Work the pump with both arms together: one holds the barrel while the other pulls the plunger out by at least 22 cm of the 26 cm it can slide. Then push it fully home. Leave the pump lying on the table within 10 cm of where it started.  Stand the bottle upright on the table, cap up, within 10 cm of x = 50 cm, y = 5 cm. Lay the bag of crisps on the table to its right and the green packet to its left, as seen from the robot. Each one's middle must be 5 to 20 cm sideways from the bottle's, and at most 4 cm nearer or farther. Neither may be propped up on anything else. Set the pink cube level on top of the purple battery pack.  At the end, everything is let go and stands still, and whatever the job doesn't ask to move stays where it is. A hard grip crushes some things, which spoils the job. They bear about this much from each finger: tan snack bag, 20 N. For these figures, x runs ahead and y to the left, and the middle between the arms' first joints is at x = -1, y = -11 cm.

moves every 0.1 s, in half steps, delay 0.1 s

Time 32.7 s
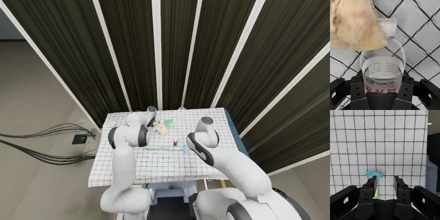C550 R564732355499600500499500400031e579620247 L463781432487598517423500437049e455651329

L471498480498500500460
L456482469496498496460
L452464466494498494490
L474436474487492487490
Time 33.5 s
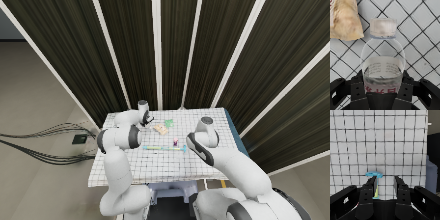C550 R564732355499600500499500400031e579620247 L456767422501600500429501430049e446643321

L511456481478486474490
L514452479478486474490
L510454477478486474490
L508458476480486472490
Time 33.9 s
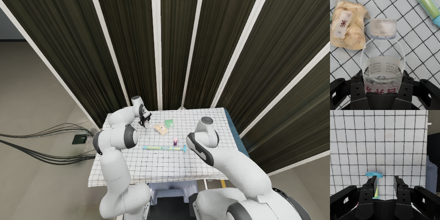C550 R564732355499600500499500400031e579620247 L457759417520597484437500422049e441643321

L508462476480488470490
L510466475482488471490
L510466475482486469490
L510468473484486469490
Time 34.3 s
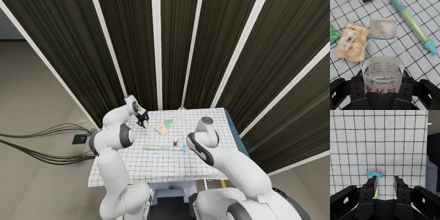C550 R564732355499600500499500400031e579620247 L459753411541587474446501416049e436644320

L508468471484486469490
L508474471484486471490
L510476467482486469490
L510480467484486469490
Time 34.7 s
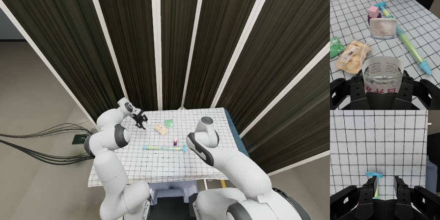C550 R564732355499600500499500400031e579620247 L460749405562572470455501410049e430645319

L508480469486486469490
L508484471488486467490
L510486473488486465490
L508490476490486467490
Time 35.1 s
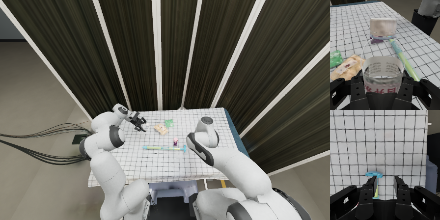C550 R564732355499600500499500400031e579620247 L461747399577556470464500407049e425647318

L508490478492488471490
L507486484495492480490
L507488488495494484490
L505490488495494484490
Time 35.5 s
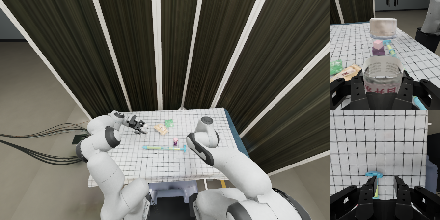C550 R564732355499600500499500400031e579620247 L462747394589538475473501404049e419649317

L505490486493494479490
L503492488495494482490
L505490490497494486490
L507488492497494488490
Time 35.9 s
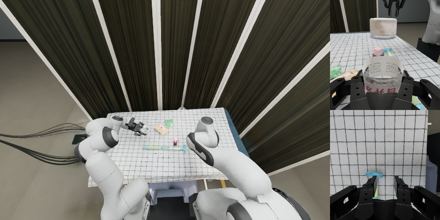C550 R564732355499600500499500400031e579620247 L462748392594525478478500403049e415652317

L504488494499498492490
L500488498
L500488502
L502488500
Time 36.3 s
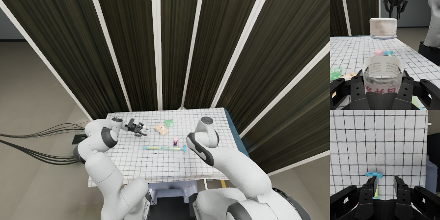C550 R564732355499600500499500400031e579620247 L463747391596522480480500402049e414653317

L502490498
L502490498
L500492500
L498494500
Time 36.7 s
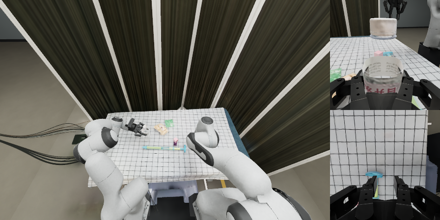C550 R564732355499600500499500400031e579620247 L463747391596521480479500402049e415652317

hold
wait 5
L500506500
L500512500
L500514500
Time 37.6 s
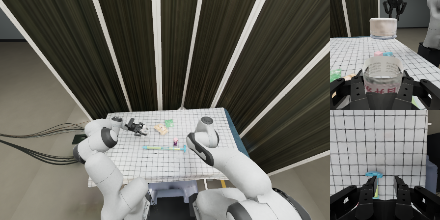C550 R564732355499600500499500400031e579620247 L463746391596521479479500402049e414652317

L500516502
L500514502
L500514502
L502514502
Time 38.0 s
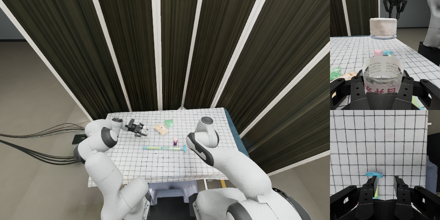C550 R564732355499600500499500400031e579620247 L463749391596521480479500402049e414654318

L500512502
L500514502
L500516502
L500518502
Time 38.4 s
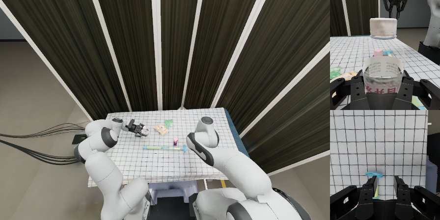C550 R564732355499600500499500400031e579620247 L463750391596521480479500402049e413655318

L502522500
L500500500
L500500500500500500490
hold
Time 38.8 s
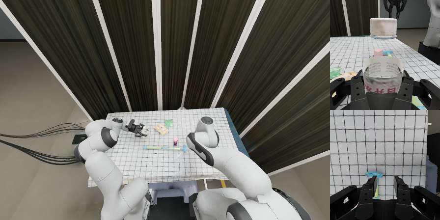C550 R564732355499600500499500400031e579620247 L463750391596520479479500402049e413655318

hold
hold
L500504500
R491502509500502500500 L500504500500500500536
R483506517500504500500 L500504500500500500536
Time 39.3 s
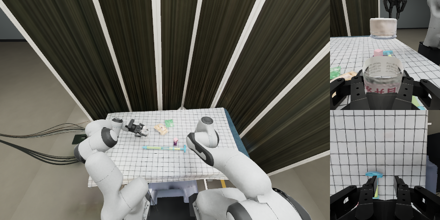C550 R564732355499600500499500400031e579620247 L463750391596520479479500402049e413655318

R468514534500508500500 L500502500500500500536
R459520543500512502500 L498504502500500500530
R452522551500512502500 L498502502500500500521
R450522551502514502500 L500502500500500500513
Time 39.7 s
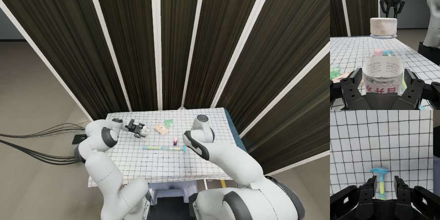C550 R557734362499600500492500400031e577618256 L463750391596520479479500402076e413655318

R465516536502510502500 L500500500500500500505
R466516534502508502500 L486498503
R461516541500512502500 L471498506
R459518539500510502500 L472498504
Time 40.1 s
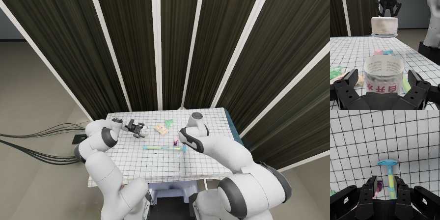C550 R550738370498600501484501401031e575618267 L461750391596520480479500402085e413656319

R463520535500508502500 L457498507
R469514536502510500500 L443496512
R461516539502510500500 L427492517
R455522547500512500500 L441496518499498510500
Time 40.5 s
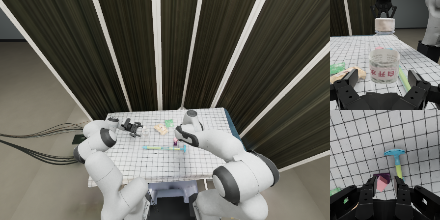C550 R542741377496600502477501403031e573619278 L451749393596520480479500402085e411658319

R456522549502514502500 L464504524500496522500
R465516540502508502500 L484500521500496522500
R463516537502508502500 L487500519500496522494
R459518541500512500500 L483510519500492526494
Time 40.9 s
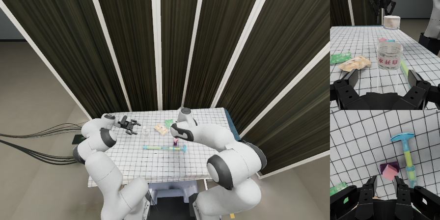C550 R533745386495600503469501405031e571622289 L444749398593532482482498402085e412656318

R461518539500510500500 L485508517500494524494
R461520539500510500500 L491500517500496524495
R463516543502512502500 L484506521498494528500
R463516539502510502500 L485508519500492524500
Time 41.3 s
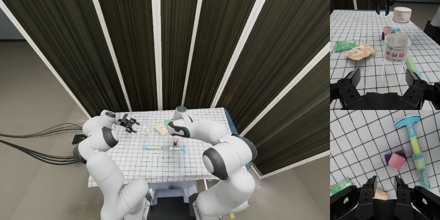C550 R526748394494600503461501408031e569626298 L441750402586548486487495401076e416652317

R461522539500510502500 L489502515500494524500
R463520545502512500500 L482508521500492528500
R463514541502508500500 L485506519500494524500
R461520539500510500500 L491502517500494524493
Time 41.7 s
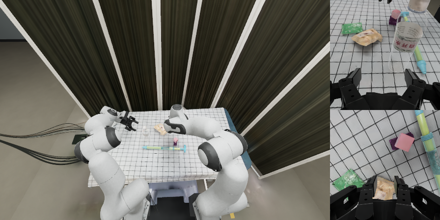C550 R517752402493600505454501411031e566631306 L437751407577564491493494400075e421647316

R463518541500514500500 L483508519500494528493
R465516540502510500500 L485506519500494524500
R461520539502508500500 L489502517498494524500
R463518543502512502500 L479510519500492528500
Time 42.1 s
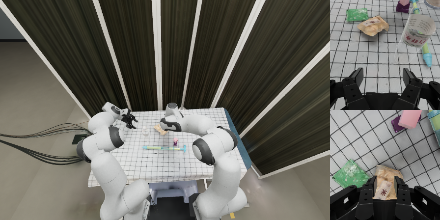C550 R510755409493600505448501414031e562636313 L435751411566575493498493400068e425644316

R463516541500510502500 L483506517500494524500
R463520539500510500500 L489502517500494524494
R461518543500512500500 L478506521500492528494
R463516537502508500500 L483504519500494524495
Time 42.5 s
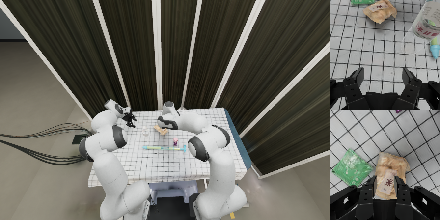C550 R502759418492599507441501419031e558644320 L431752416550586497504494400064e430642316

R461522539500510500500 L491502517498494524500
R463518545502514500500 L478506521500492530500
R465516542500510500500 L482504521500494526500
R463520537500508500500 L489502517500494524493
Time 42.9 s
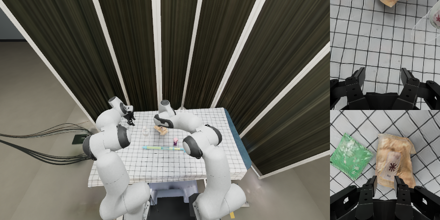C550 R495762425491599508435500424031e553651325 L428753420535594499510495401062e434641317

R467516538502510502500 L479506519500494524493
R465514540502510502500 L480504521500494524495
R470516528500508500500 L489504517499496520500
R478510525 L485504517501496520500
